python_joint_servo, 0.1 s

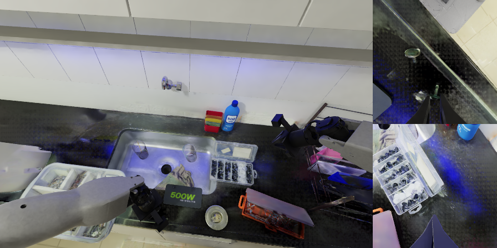R joints -45 -73 71 110 -56 -42 15, 515 -275 210, 31 38 -87, 76 -65 -1, 0. L joints 39 59 -89 -110 -29 7 59, 314 191 21, -12 -12 -99, -65 76 -1, 11. Torso joints -46. Base. Head 0 54. Camera 160 59 820, 59 0 -80, 0 -100 0
right.servo_j([-0.785, -1.272, 1.233, 1.922, -0.977, -0.730, 0.258])
right.gripper.move(0.000)
left.servo_j([0.684, 1.022, -1.551, -1.919, -0.502, 0.123, 1.035])
left.gripper.move(0.011)
torso.move(-0.046)
base.move(0.000, 0.000, 0.000)
head.move(0.000, 0.938)

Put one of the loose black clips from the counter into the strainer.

left.servo_j([0.683, 1.022, -1.551, -1.920, -0.503, 0.123, 1.035])
left.gripper.move(0.009)
